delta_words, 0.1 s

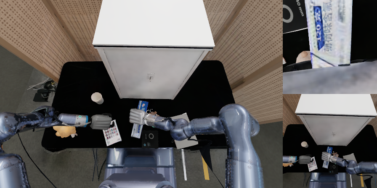R -9 765 146, 17 98 -5, -95 18 24, 51, tips -9 94 121, -21 136 143, -21 85 84, -35 80 71, -51 87 61. L -228 761 139, -20 90 38, 95 27 -14, 91, tips -18 83 133, -13 159 137, 6 84 83, 22 84 71, 39 90 64. Camera 891, 0 93 38, 100 0 0

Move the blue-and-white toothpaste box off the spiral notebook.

R left 28 down 18 away 10 ccw 5 close 15t500500500i500501500 L right 0 tipaway 0 open 4t500500500i500500500
